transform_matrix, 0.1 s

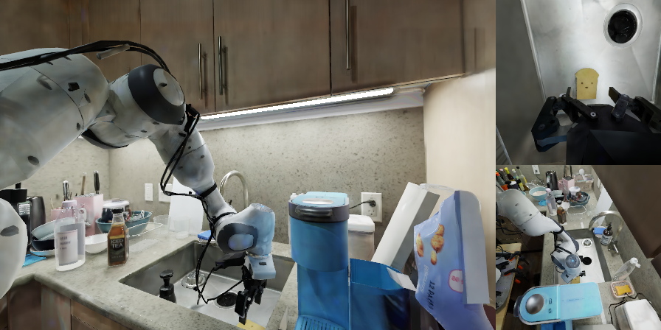R 579 -56 -83, 3 15 -99, 99 -15 1, 88. Camera 7 -300 388, 92 39 -1, 39 -92 -2
matrix: 0.147 0.989 0.035 0.579 0.978 -0.150 0.148 -0.056 0.151 0.012 -0.988 -0.083; gripper: 0.088

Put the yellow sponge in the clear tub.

matrix: 0.143 0.989 0.035 0.580 0.978 -0.147 0.147 -0.052 0.151 0.014 -0.989 -0.119
